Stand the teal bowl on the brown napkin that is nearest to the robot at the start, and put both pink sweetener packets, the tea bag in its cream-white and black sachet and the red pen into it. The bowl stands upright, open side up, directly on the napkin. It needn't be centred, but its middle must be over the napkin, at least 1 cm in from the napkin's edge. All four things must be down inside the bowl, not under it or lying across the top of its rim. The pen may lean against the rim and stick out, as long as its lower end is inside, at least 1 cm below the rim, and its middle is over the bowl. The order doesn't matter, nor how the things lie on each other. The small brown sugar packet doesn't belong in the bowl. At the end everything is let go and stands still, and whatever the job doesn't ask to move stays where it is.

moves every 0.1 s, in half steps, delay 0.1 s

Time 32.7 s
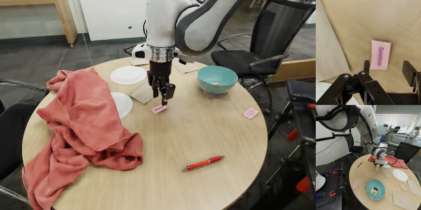C541 R500602379499600500555500417055e593465364

R497508503
R499508501
R497508500
R497506500
R497504500
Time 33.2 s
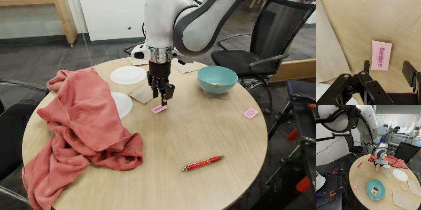C541 R500602379500600500555500417055e593466364

hold
hold
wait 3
R501514499
R501526499500502500500
R500536500500504500500
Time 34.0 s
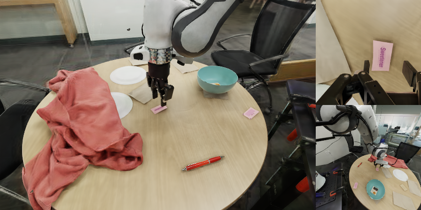C541 R499603379501600500555499416055e592467364

R497538500
R492534500500506503500
R489528500500504506500
R487518502500504506500
R487516502500502506500
